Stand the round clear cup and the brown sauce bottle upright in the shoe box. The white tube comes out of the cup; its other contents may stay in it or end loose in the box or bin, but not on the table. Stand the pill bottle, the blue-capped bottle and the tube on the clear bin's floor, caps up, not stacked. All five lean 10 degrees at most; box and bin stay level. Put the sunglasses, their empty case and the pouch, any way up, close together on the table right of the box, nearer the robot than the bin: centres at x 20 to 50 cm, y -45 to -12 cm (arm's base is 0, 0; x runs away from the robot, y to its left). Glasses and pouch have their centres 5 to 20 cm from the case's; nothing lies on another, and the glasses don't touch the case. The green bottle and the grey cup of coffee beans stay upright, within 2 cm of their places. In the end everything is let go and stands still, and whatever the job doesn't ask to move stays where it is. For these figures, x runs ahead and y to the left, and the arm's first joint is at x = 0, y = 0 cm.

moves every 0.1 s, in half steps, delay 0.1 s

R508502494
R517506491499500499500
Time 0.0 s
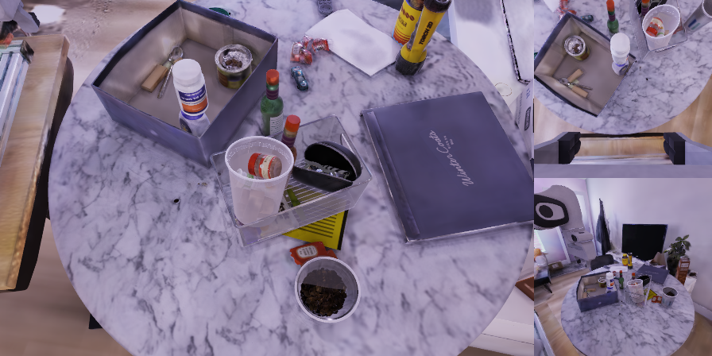C564 R424579353499600498506498400078e310493348

R542514476498498496494
R565522460497498494494
R597538437494496492492
R622550423493494490495
R642566413491492492488
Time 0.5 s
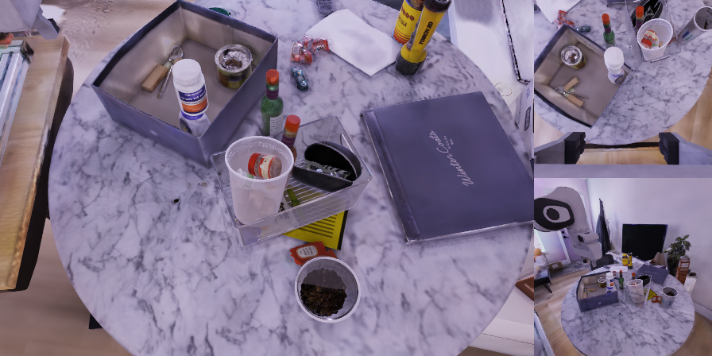C564 R434581347507600496507496400060e319491348

R653576410491492492500
R657586409491492492489
R660592409491492492500
R658598410491492492489
R657602409491492492500
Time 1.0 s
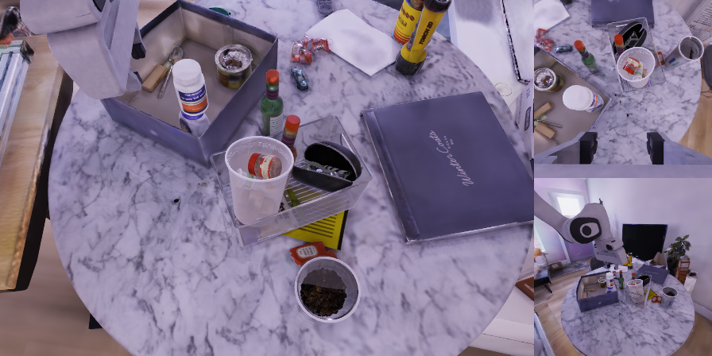C564 R459593332516598493509491401046e348488347

R651604412490492490490
R647606416490492490500
R628598428491492492492
R613588438494492492500
R585566453497494494500
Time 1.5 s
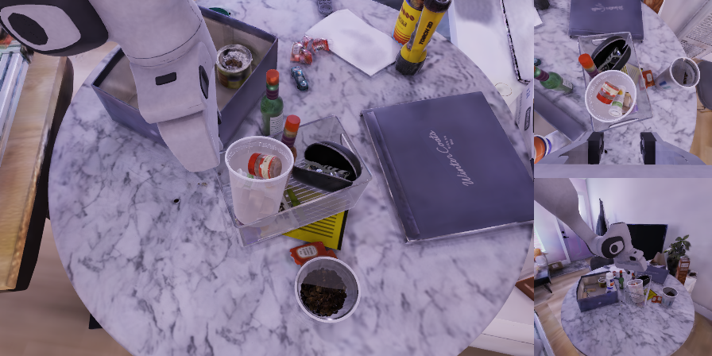C564 R482609318523597488512485402030e375495343

R564548467498496496500
R540530480
R525518491
R515510495
R510508498
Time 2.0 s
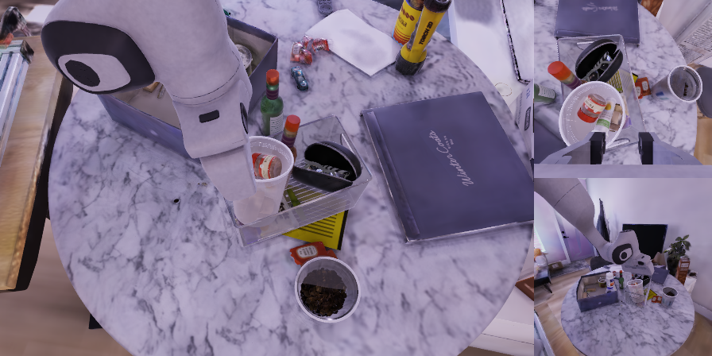C564 R489614314525596487513484402030e385500342

R507508498
R507510498
R504510498
R504506498
hold
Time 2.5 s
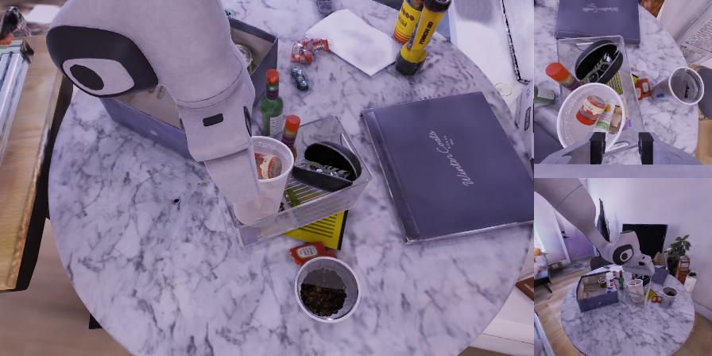C564 R490615314525596488513484402030e386501341

hold
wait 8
R501506501
R504514501
R514534502499500499500
R526554502
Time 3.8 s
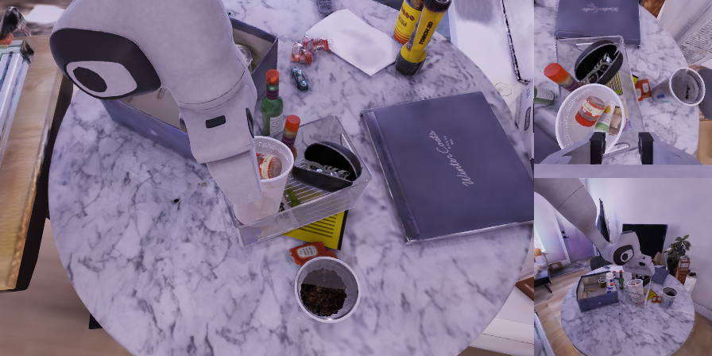C564 R491616314525596488513484402030e388502341

R533572500498502496500
R538584497
R531584493
R522578488
R518560487
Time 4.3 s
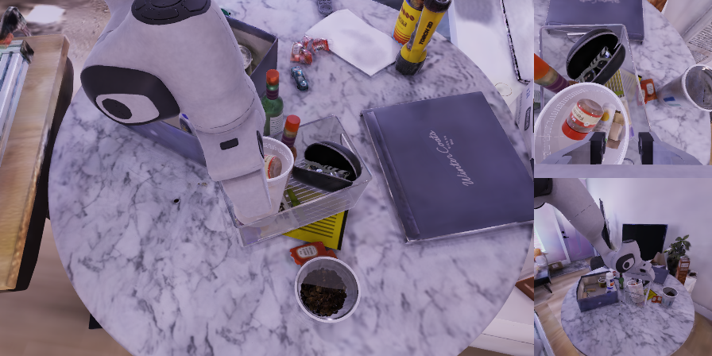C564 R494629314526596488514484402030e394508340

R512544487
R511524491
R510512495
R510504498
R510502501
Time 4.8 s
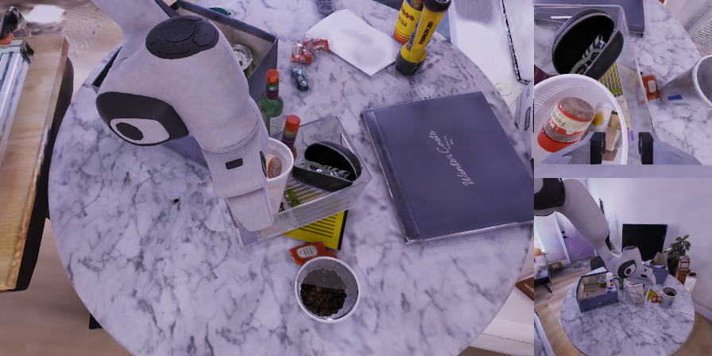C564 R494634312526596487513483402030e398512339

R507502501501502499469
R504504501501502499469
R501504499500502500484
R500504500
hold
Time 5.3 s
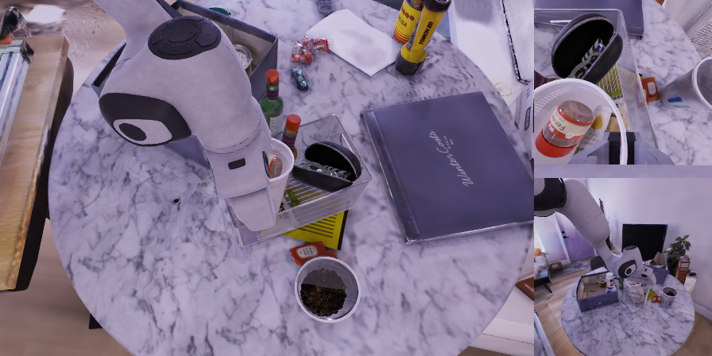C564 R495634312527595488512484402003e399512339

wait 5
R500492503
R502484507
R503462514
R505440521
R505408530
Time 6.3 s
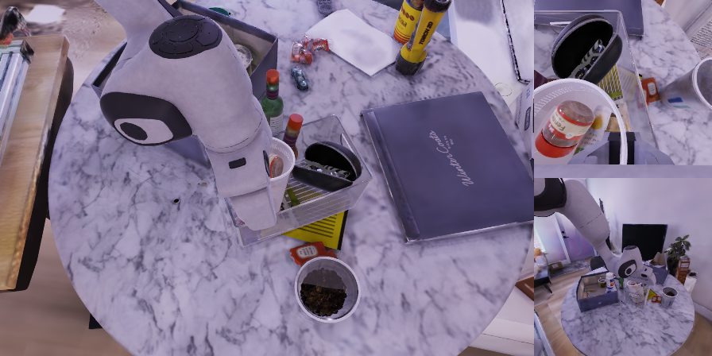C564 R496633313527595487512484402003e398511340

R501380534
R494356527
R485342516
R472332498
R460326484
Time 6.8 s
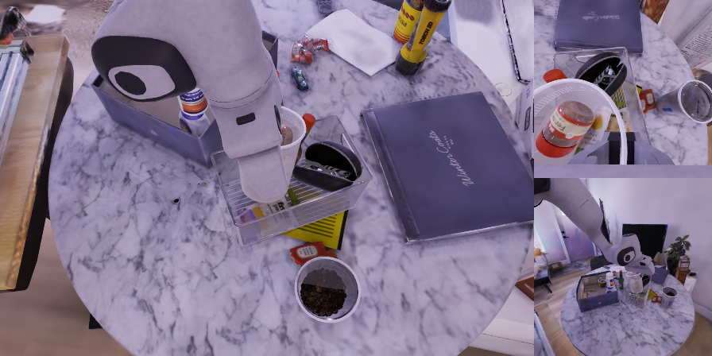C564 R499613318528595488512484402003e390504342

R437344474500508508497
R418366470502514513497
R386414467508526521497
R362454466512538525497
R339490464518548531497
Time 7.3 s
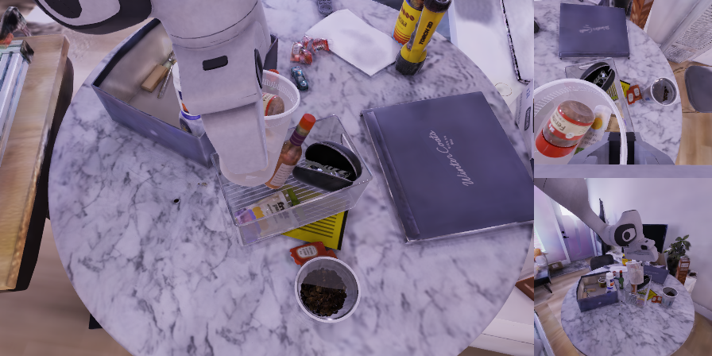C564 R489593312519597488501487401003e376495343

R328510464522552532497
R323518466526556530497
R325518470529558527497
R327516474532558524497
R328514479535558522497
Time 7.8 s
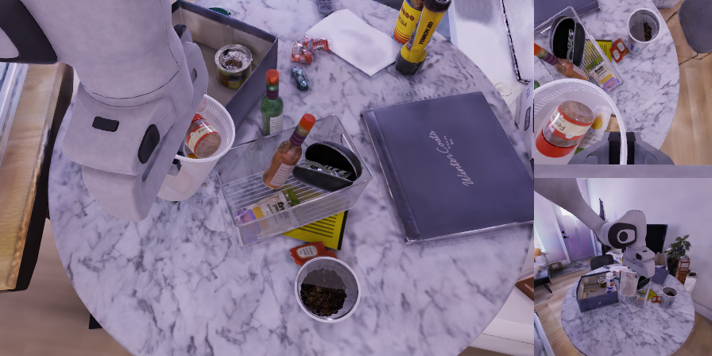C564 R462600302496600499466497406003e367492341

R334524487538556524497
R340532492539554526497
R357546503540548527497
R375558514539542528497
R395572525539536531497
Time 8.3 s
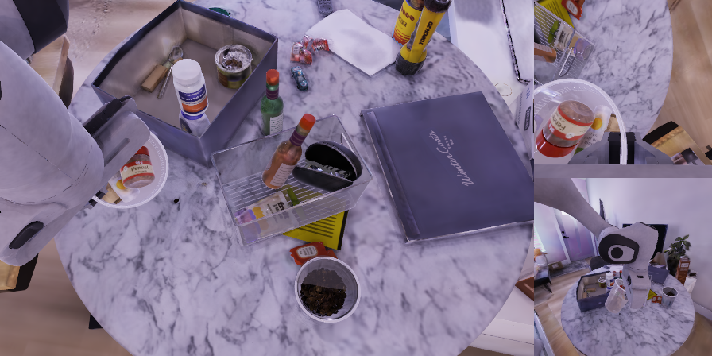C564 R435610298483596524436507424003e364491337

R412586530539530534497
R426598535541524538497
R438606537542520540497
R446610534545516540497
R453612533546514538497
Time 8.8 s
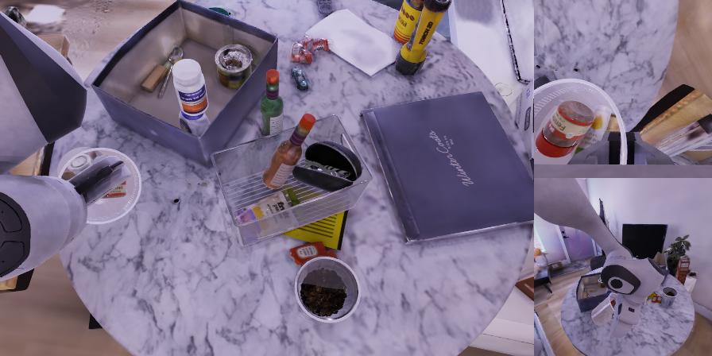C564 R420629303467582547421504439003e377498331

R460608528548514534497
R464602529548514531497
R477580522545510525497
R488560516543508521497
R504532507540506519497
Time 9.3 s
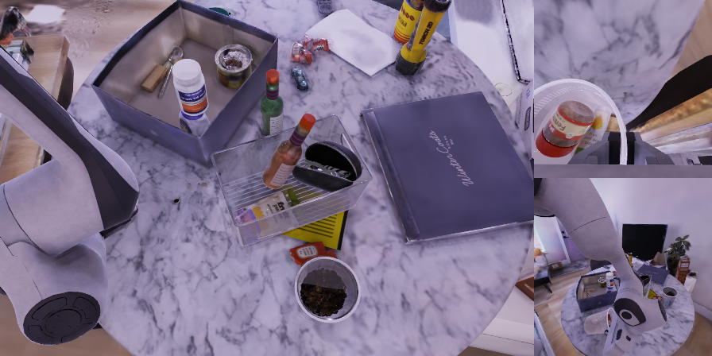C564 R411650307456560567416498446003e395515322

R516514501537504516497
R521500498536504514497
R523494496534502513497
R520488497530502512497
R517486497526502510497
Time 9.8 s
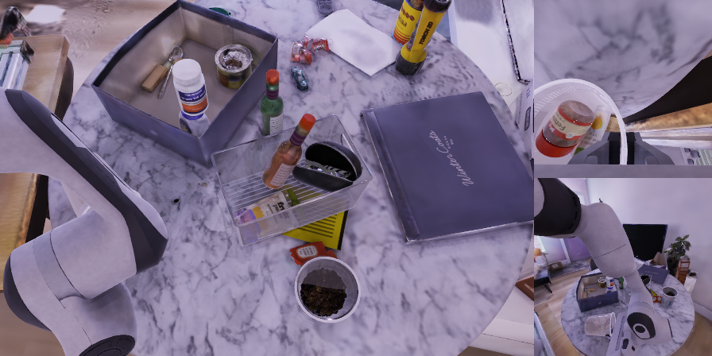C564 R412655306451543576415497447003e402528315

R514482497524502509497
R513478498523502511497
R513476498523502511497
R513474495522502509497
R511474497522502509497
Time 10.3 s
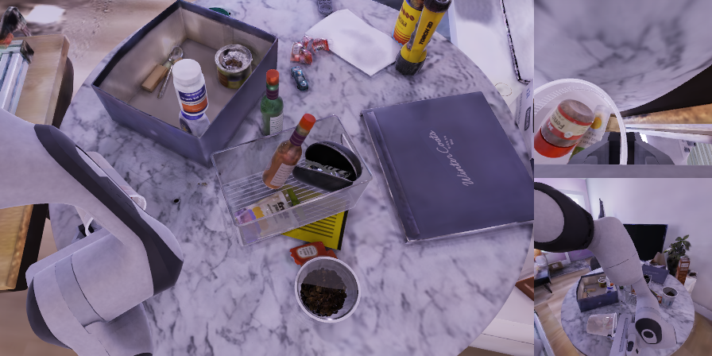C564 R414655305449533580415496448003e405535312

R510474495520500508497
R508474497517500505497
R507474498514500502497
R506476500510500501497
R506476500508500500497
